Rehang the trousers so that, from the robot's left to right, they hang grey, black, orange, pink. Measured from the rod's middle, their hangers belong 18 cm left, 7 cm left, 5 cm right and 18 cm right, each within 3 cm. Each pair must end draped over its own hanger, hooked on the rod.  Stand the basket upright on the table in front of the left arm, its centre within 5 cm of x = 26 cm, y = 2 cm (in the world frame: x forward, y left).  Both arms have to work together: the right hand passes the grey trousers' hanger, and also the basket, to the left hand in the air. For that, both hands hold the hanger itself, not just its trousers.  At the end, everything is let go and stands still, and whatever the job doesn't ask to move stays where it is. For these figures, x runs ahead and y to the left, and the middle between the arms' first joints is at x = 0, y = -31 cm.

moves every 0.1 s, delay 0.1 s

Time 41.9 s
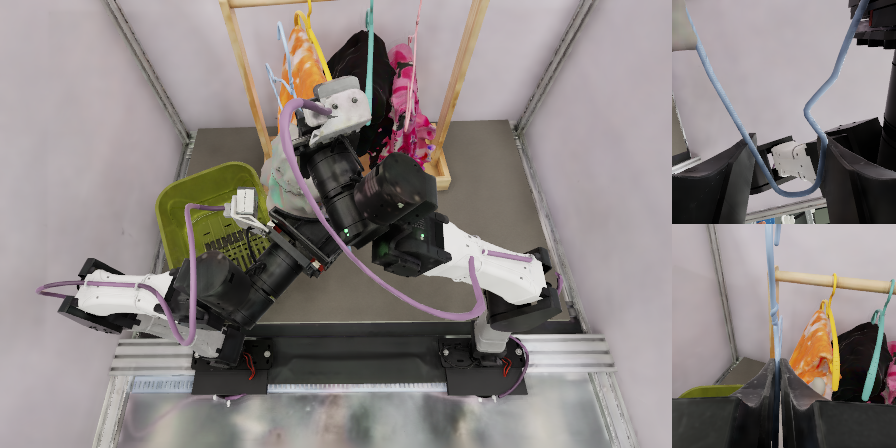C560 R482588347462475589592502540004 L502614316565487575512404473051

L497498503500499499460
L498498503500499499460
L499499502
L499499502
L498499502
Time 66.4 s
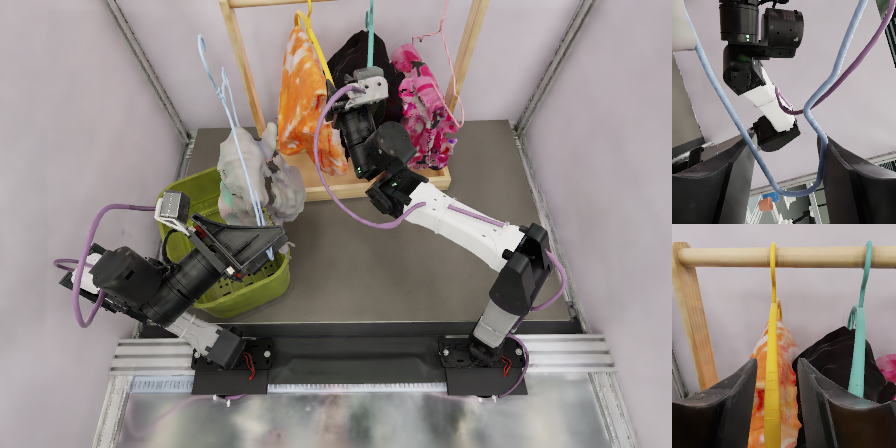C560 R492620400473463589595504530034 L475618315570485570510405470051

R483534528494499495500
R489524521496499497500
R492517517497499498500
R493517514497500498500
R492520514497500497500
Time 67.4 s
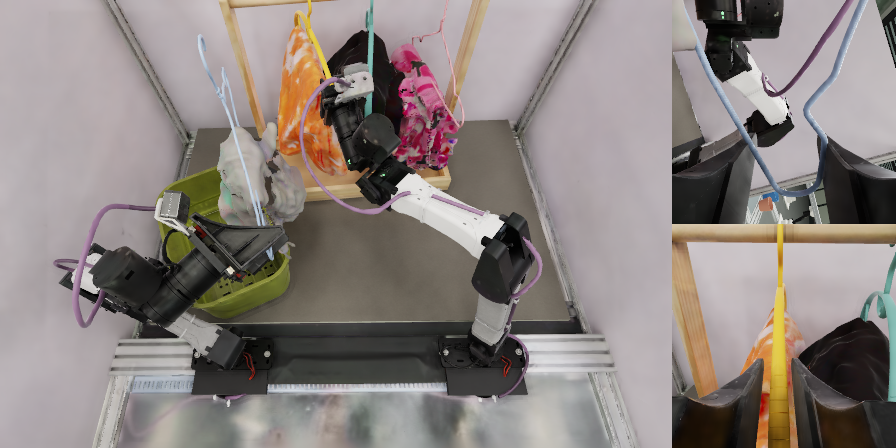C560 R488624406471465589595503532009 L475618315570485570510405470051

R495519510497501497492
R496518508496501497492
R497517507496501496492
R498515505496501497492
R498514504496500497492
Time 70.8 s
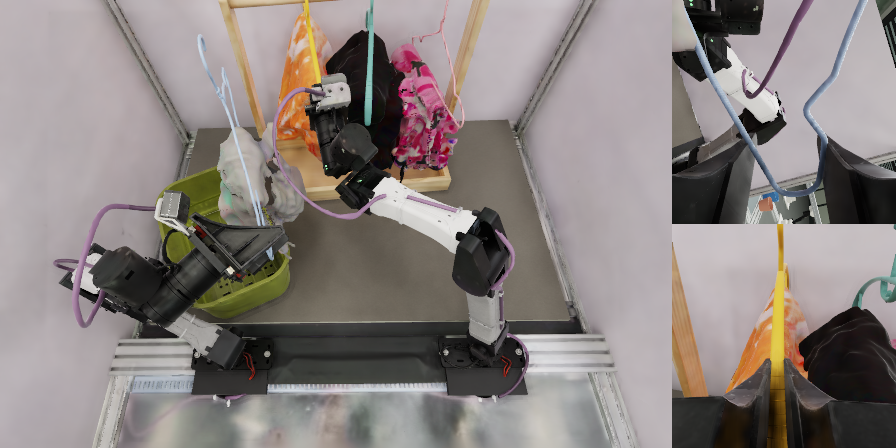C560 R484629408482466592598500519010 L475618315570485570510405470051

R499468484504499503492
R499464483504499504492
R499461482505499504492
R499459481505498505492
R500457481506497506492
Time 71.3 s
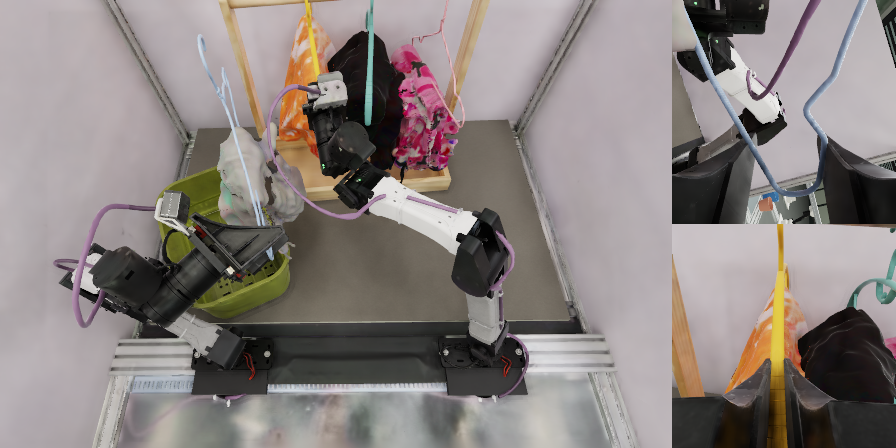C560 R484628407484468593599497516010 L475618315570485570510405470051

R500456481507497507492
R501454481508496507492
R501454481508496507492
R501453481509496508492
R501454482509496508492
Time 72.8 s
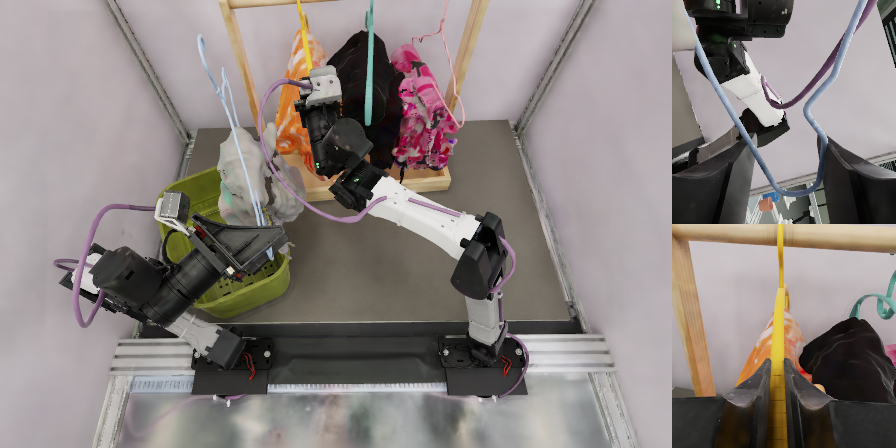C560 R480622402481467592598498519010 L475618315570485570510405470051

R511480498504500505492
R511483498504501505492
R509487498503501504492
R507492499502501503492
R504498501
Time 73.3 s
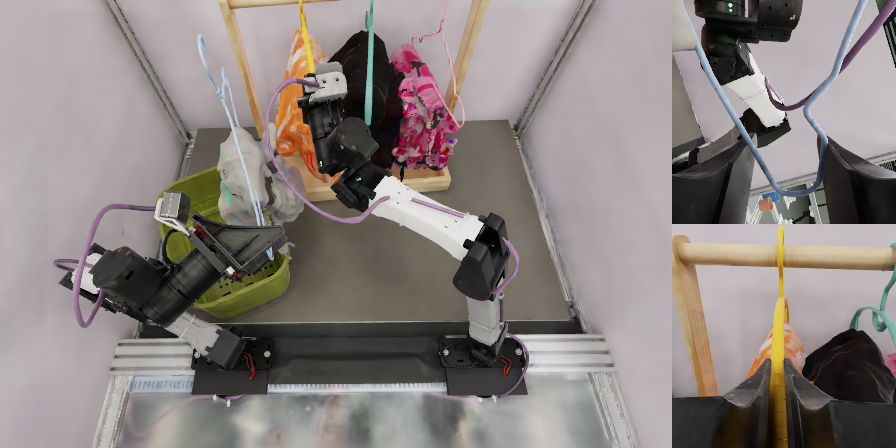C560 R482616401482461591598502520010 L475618315570485570510405470051

R501504503
R499507504
R499508504498500498492
R498507503
R497507502
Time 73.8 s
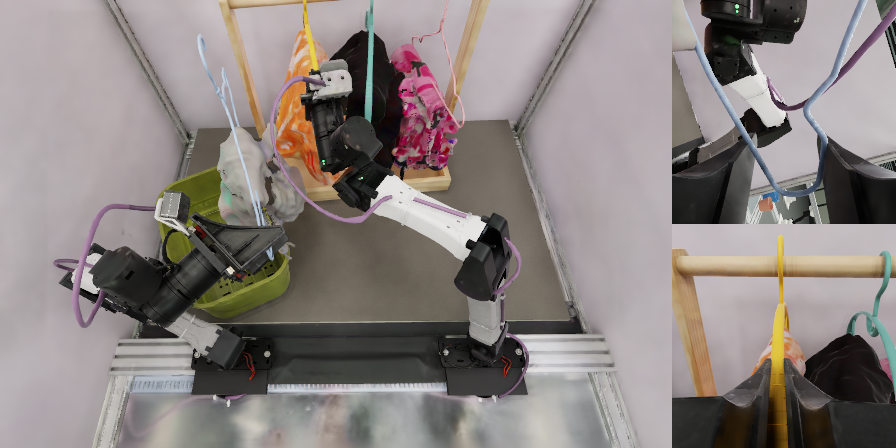C560 R484615401484461590598503519010 L475618315570485570510405470051

R497507502
R496507501
R496507501
R497506501
R497505501
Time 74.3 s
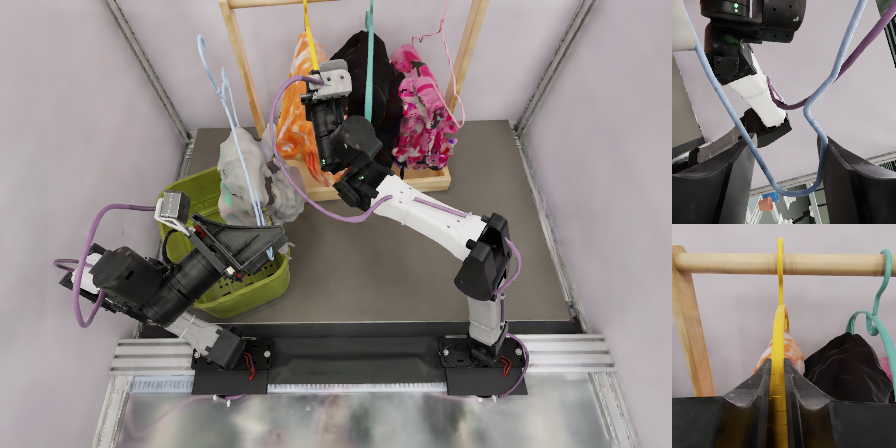C560 R483615401483462591598502519010 L475618315570485570510405470051

R498504501
R498503500
R498502500
R498502500
R498502500
R499502500
R499502500
R499502500
R499502500
R499502500
R499502500
R499502500
R499501499501500500492
R499500498502500500492
R499498495505500502492
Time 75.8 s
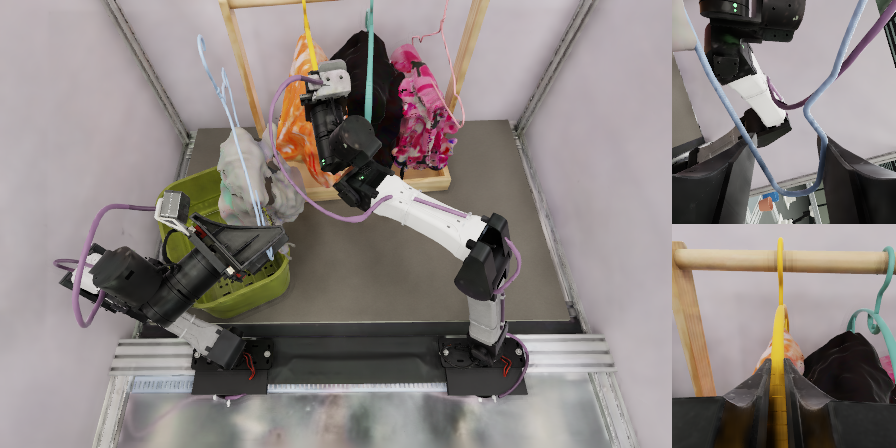C560 R483616401482462591598501520010 L475618315570485570510405470051

R501494493508501504492
R503488491512501505492
R504483489514501505492
R503483490514500504492
R501485491512500503492
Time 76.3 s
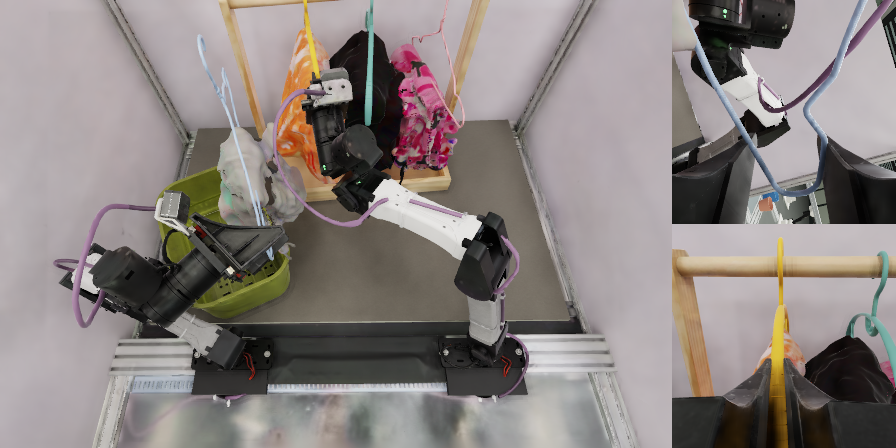C560 R484616400484455588598502519010 L475618315570485570510405470051

R500486492509500503492
R499487493508500502492
R497494496505500501492
R495498497503499499492
R494500498
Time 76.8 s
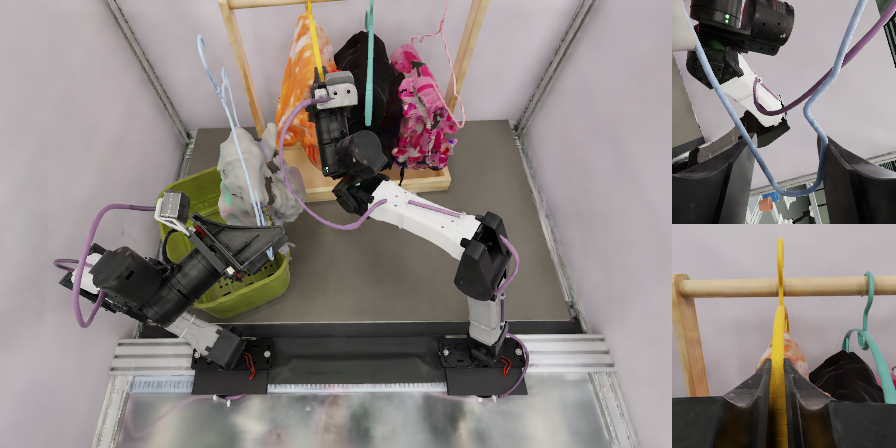C560 R485612399487448585598505518010 L475618315570485570510405470051

R493501498
R494502499
R495502499
R496503501
R497504502
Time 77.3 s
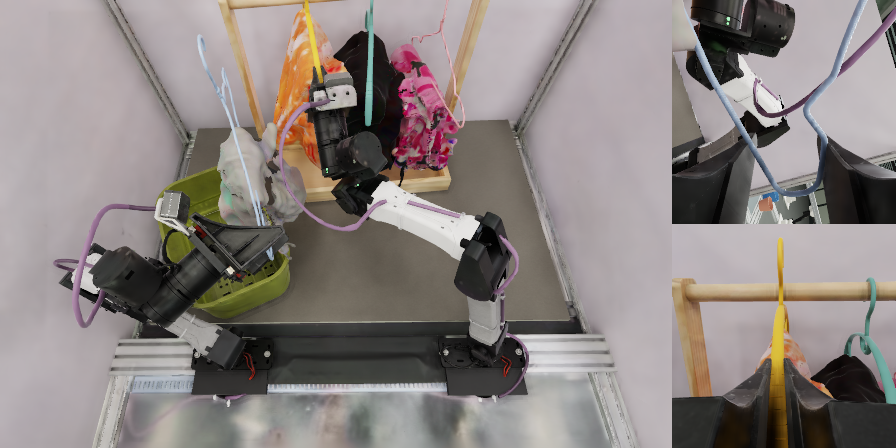C560 R484611398485447583598504520010 L475618315570485570510405470051

R498504502
R499503502
hold
hold
hold
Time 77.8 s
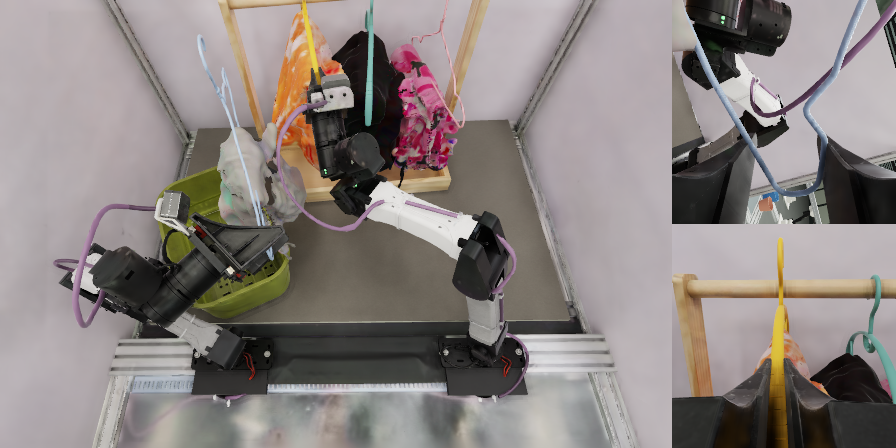C560 R483612398485447583598503520010 L475618315570485570510405470051

R502499497
R503498494500501501492
R503497484501500501492
R503495474501499501492
R503491461500496501492
R508481451500493502492
R516469443501491504492
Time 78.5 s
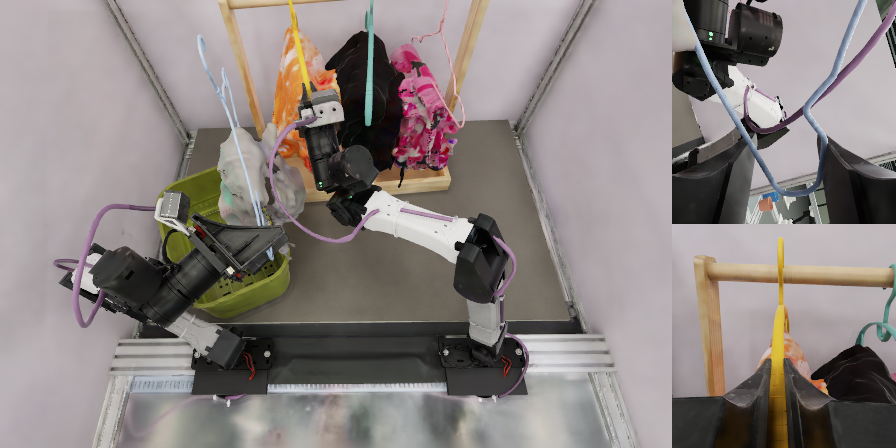C560 R478617390477449583597498526009 L475618315570485570510405470051

R521463440501490504492
R524461439500489504492
R523463438500487502492
R526469436499486500492
R528474435498485499492
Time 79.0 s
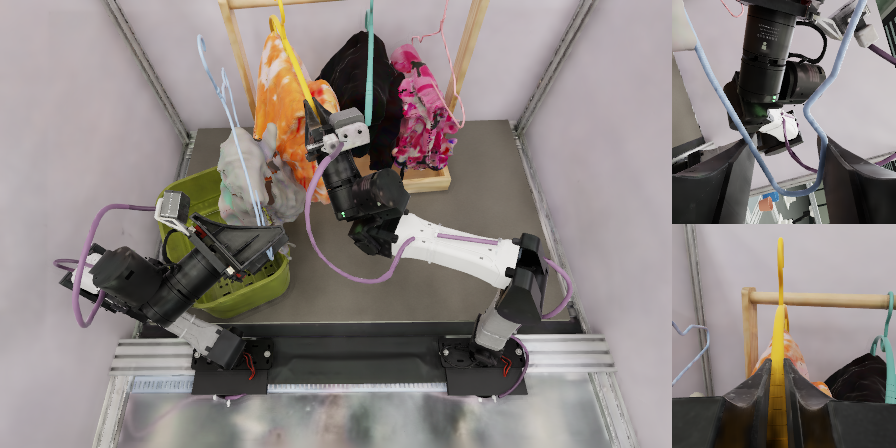C560 R484604366467446577591502540009 L475618315570485570510405470051

R535482436498484498492
R540488438498483498492
R547497444498482497492
R550502449498481496492
R553507455498481495492 L506501498501502500490
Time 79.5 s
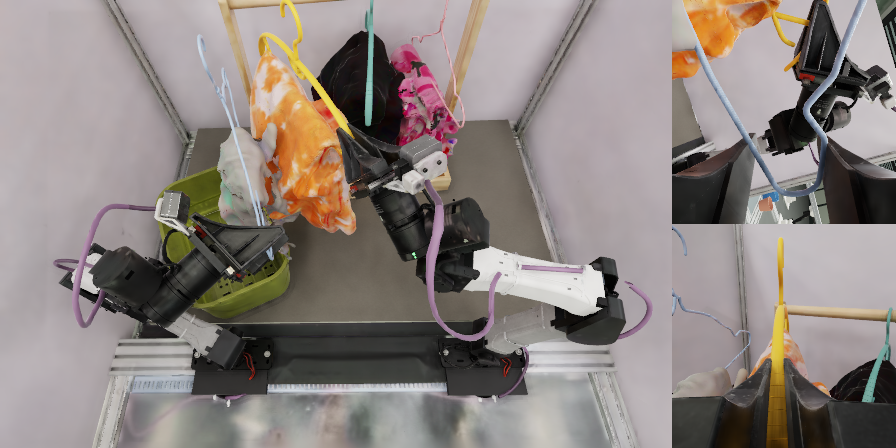C560 R502596341452445568580503559009 L475618315570485570510405470051

R554511459498480495492 L511502496501504499490
R555513465498481494492 L520503500501505499490
R554515469497482492492 L526505504501505500490
R553514474497485491492 L530505509500505500490
R552516478497487490492 L530502510499508500490
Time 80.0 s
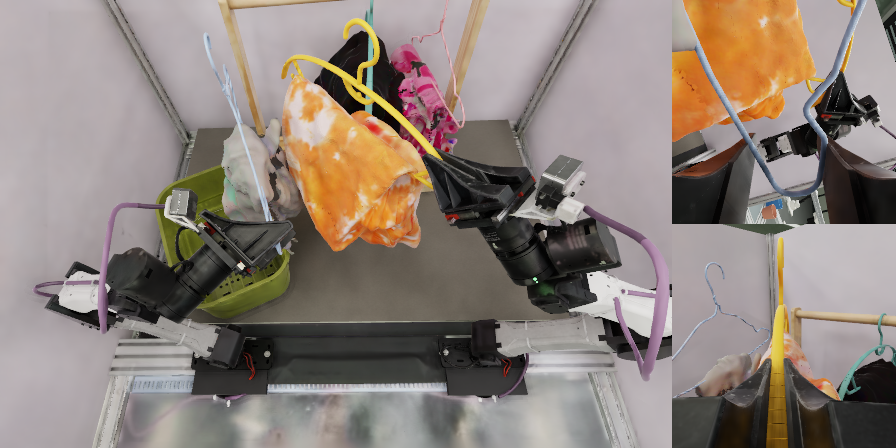C560 R532593327441442556567505574009 L480620320568485572513406468051

R555513482497492491492 L525496512499509498490
R559510485496496492492 L519490516499509495490
R565508486496501494492 L513485518499510492490
R570506489496505496492 L509482519500510490490
R571504490496510497492 L505483521501510490490
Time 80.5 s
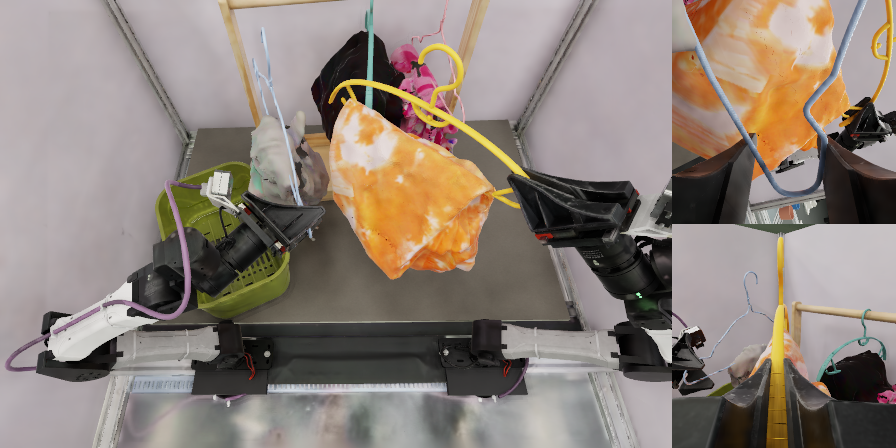C560 R558593320436444552563502578009 L488626331570492571519406471051

R570503491496514497492 L504484520503510489490
R554503493496513498492 L501486521504510488490
R539503494496510499492 L500489522506510488490
R518507499496506498492 L497488524507510488490
R506508503496504497492 L494484524509510487490
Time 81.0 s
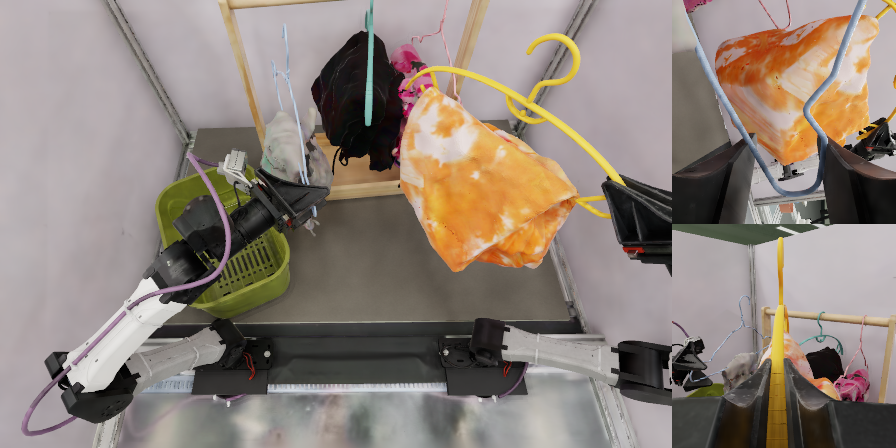C560 R579591315444442560572502570009 L489635345574499567520405477051

R502507505496503498492 L491479524511510487490
R503504504496503499492 L489475524513510487490
R504502504497503501492 L487472524514510488490
R504501504497503501492 L485469525516509489490
R505500503497503502492 L483469525517508490490
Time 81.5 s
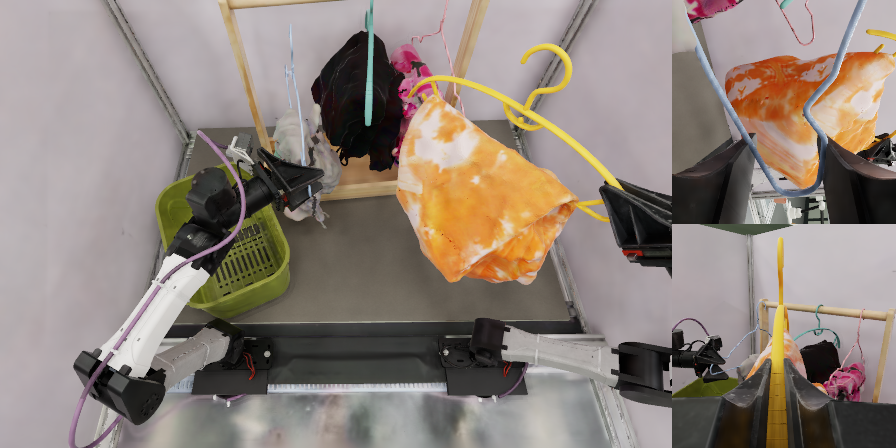C560 R578593316442445560572501570009 L485643362580500560513403482051

R505499503497503502492 L482471525517508491490
R504499503498503501492 L480471524517507492490
R502500503 L479472524517507493490
R498501503 L478471523517506494490
R496501502 L477468522518505495490
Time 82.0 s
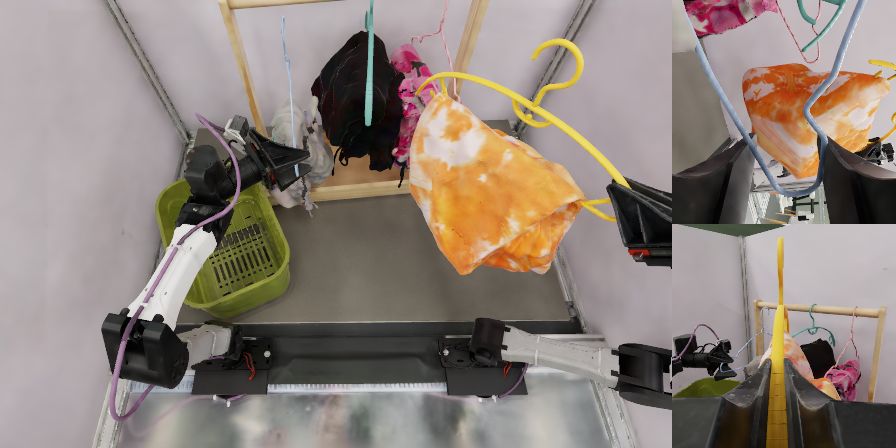C560 R581592316445445563574504567009 L478648375583498555508402485051

R496501501 L481464516519502496490
R495500501 L484461510520500496490
R496500501 L490460501520499497490
R496500501 L494460498519498497490
R496500501 L495462497518497498490
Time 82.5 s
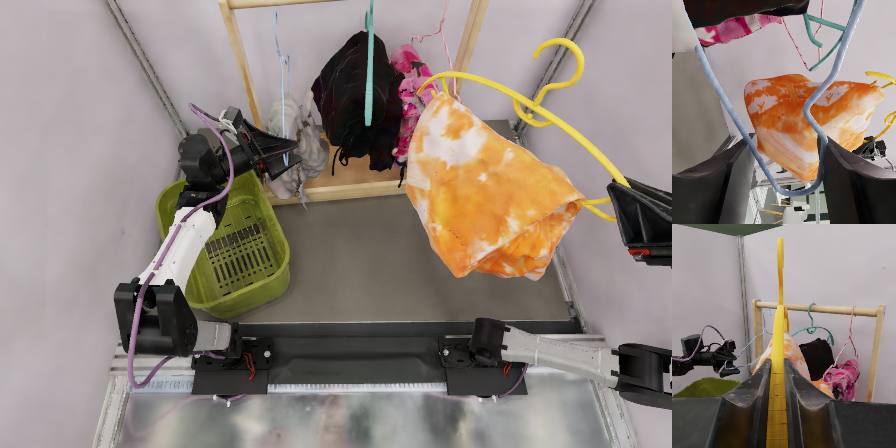C560 R581592316446445563574504567009 L473649381585496552505402483051

R496500501 L495463498517497498490
R496500500 L495464498517497498490
R498500500 L495465499516496498490
L495468499516496498490
L496475498513497498490
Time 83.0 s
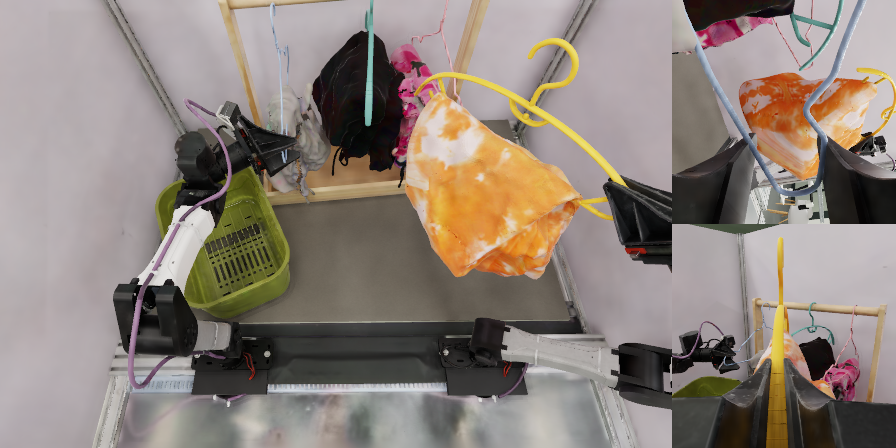C560 R580592317445446564574504567009 L473644381585492551505403477051

L497482498510497498490
L498486498507498499490
L499490498505498499490
L499495499
hold
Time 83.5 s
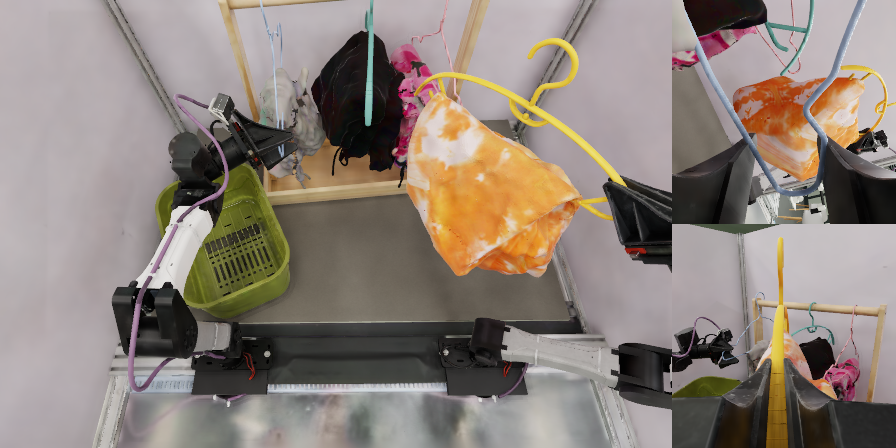C560 R580592317445446564574504567010 L472639380584486552504405468051

L500502501
L500504502
L500505501
L501504501
L501504501
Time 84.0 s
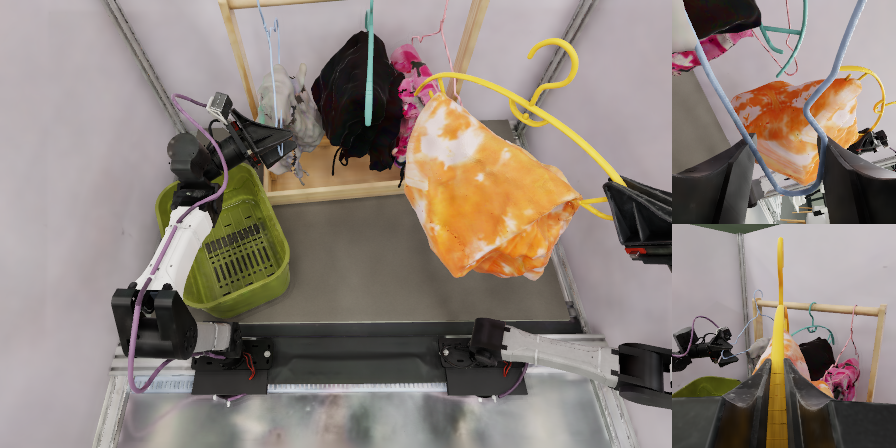C560 R580592317445446564574504567010 L472639380584485552504406467051

L501504501
L501504501
L501505501
L501504501
L501504501
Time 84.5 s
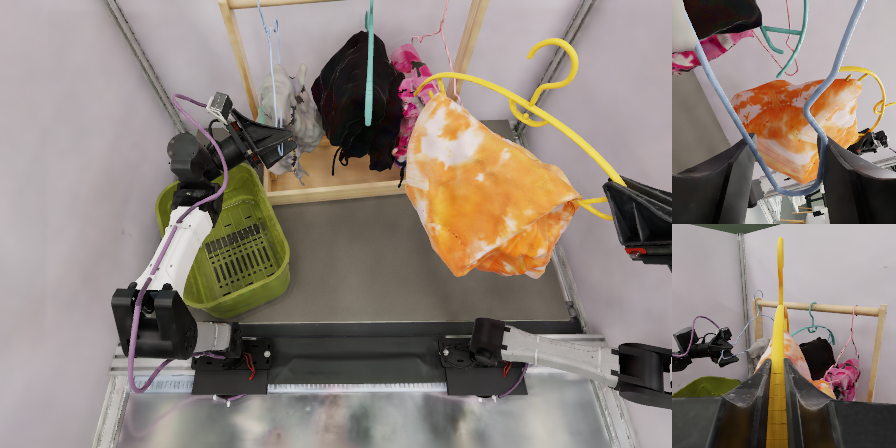C560 R580592317445446563574504567010 L472639380584485552504406467051

L500504501
L500503501
L500503501
L501502500
L500501504
L500500507
L499498516501499500490
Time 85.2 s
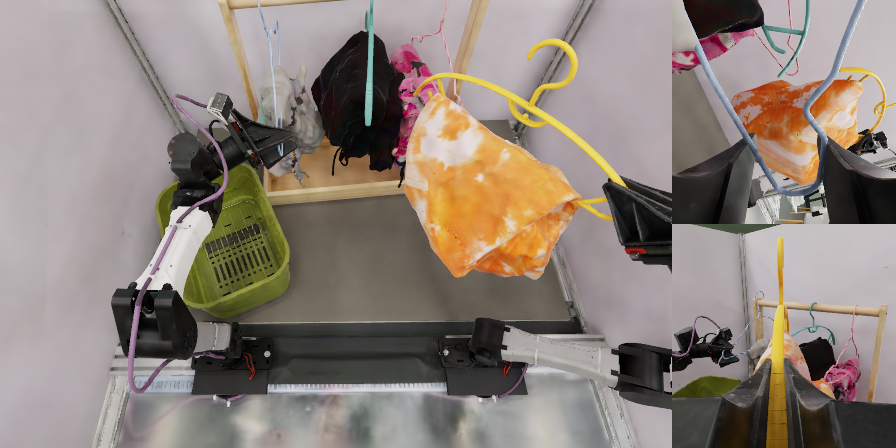C560 R579592317445446563574503567010 L472639381584486553504405468051

L499494524502498500490
L498490527503498500490
L497488526504498500490
L496488523505499500490
L496490521504499500490
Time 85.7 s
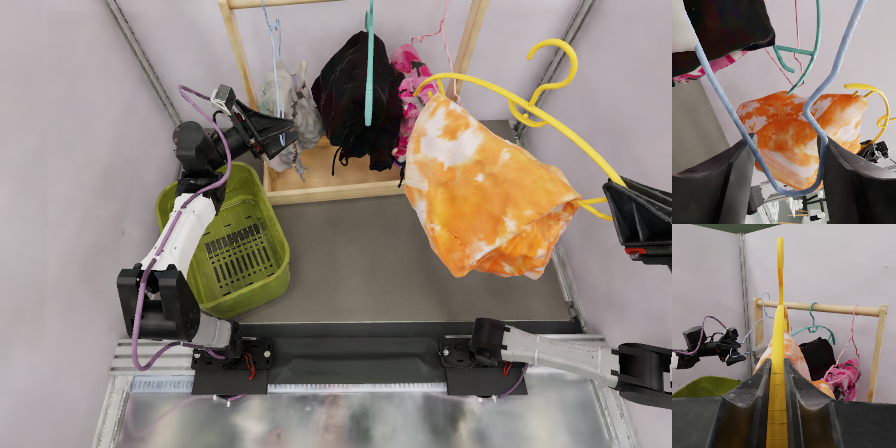C560 R579592317445446563574503567010 L472640389583487554504405470051

L495493520504499500490
L496495518504500500490
L496498514505500500490
L497500511506500500490
L498502508506500500490
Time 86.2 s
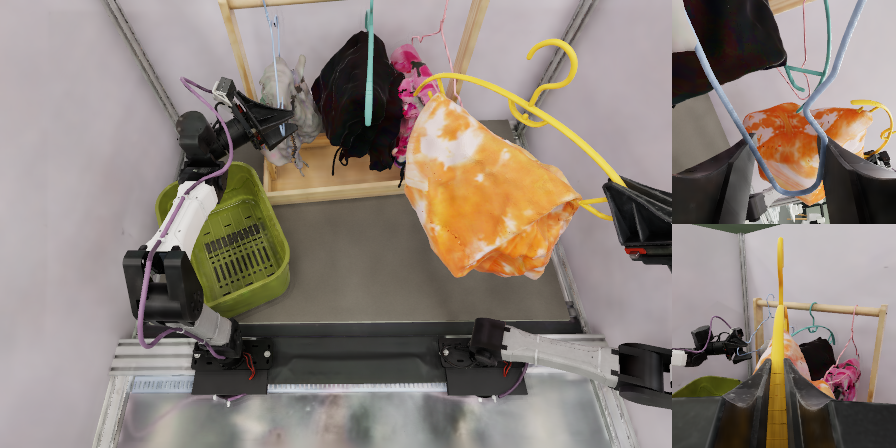C560 R579592317445446563574503567010 L471642397583488555505404472051

L498504507506500500490
L498509507504500500490
L497513506
L497511500498500500490
L498507495495500499490
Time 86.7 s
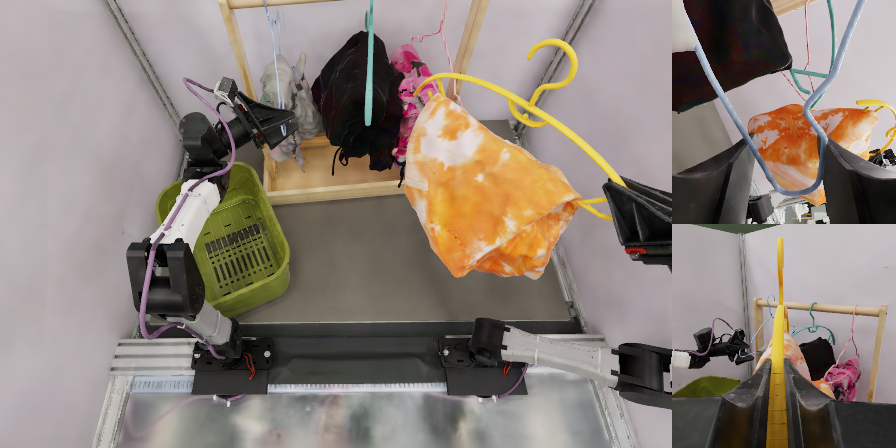C560 R579592317445446563574503567010 L471645398583487554505405469051

L498502493494500499490
L499498490494500499490
L499496488493500499490
L499496486491500499490
L499497488493500499490
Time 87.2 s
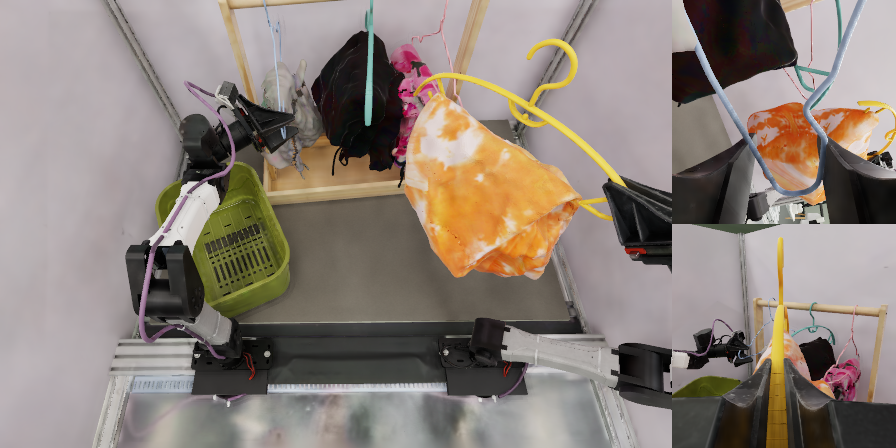C560 R579592317445446563574503567010 L471645396583489555504403475051

L500498489493500499490
L500499491494500499490
L500499492495500499490
L500500494496500499490
L500501495497500499490
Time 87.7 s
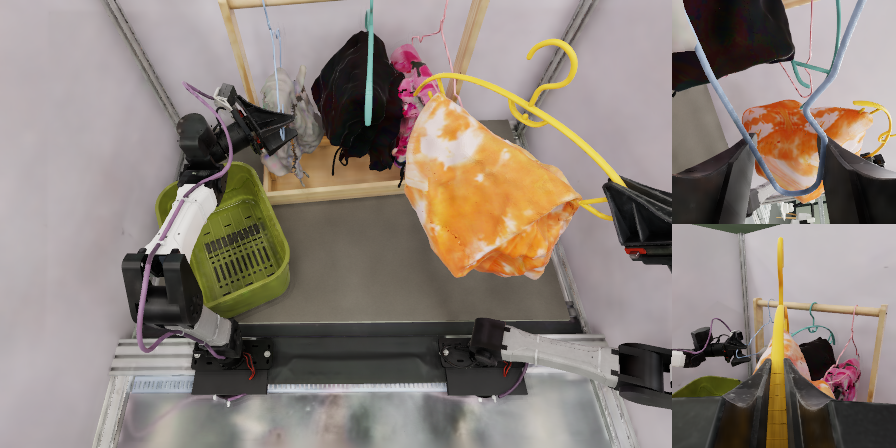C560 R579592317445446563574503567010 L471644394583491555504402479051

L499501496
L499501496
L499500496
L500500497
hold
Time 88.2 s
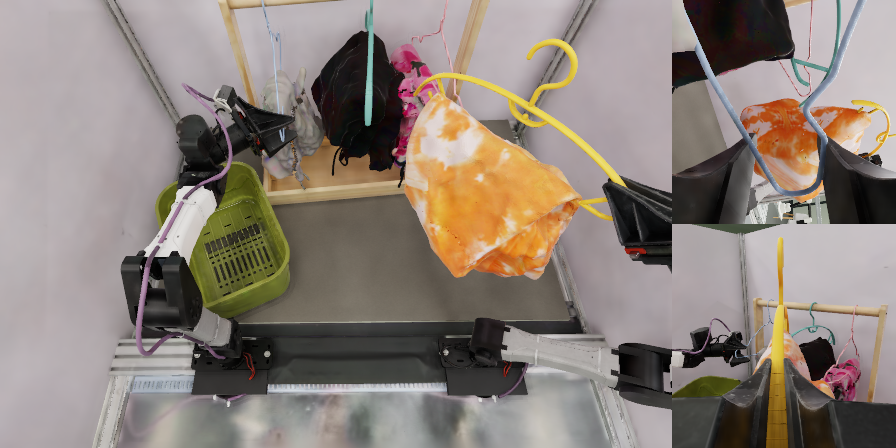C560 R580592317445446563574503567010 L471644393583492556503402480051

hold
hold
hold
L500501500500500500522
L500501500500500500522
L500501500500500500520
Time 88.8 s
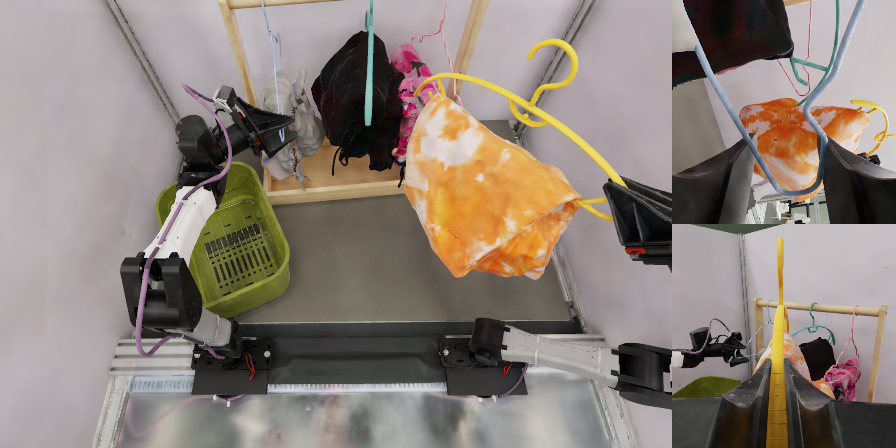C560 R580592317445446563574503567010 L471643393583491556503402480069

L501502501
L501504502
L501505502
L500505502
L500505502
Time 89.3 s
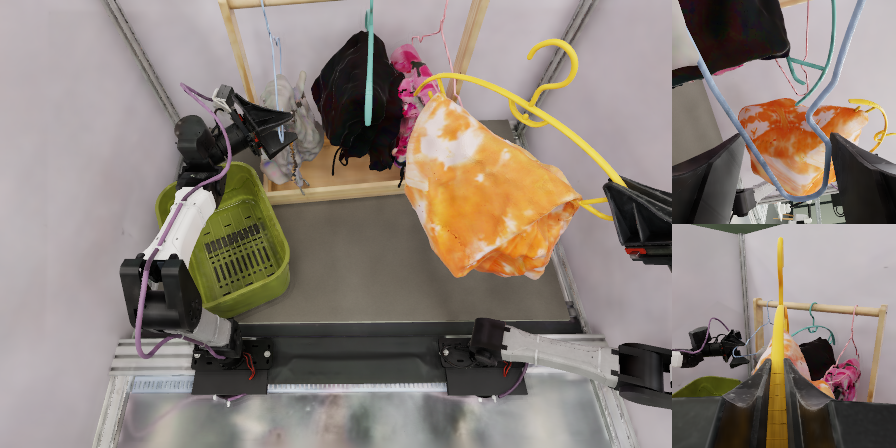C560 R580592317445446563574503567010 L471643393583491556503402479071

L500504502
L495503500
L490503497
L478503489
L467502480
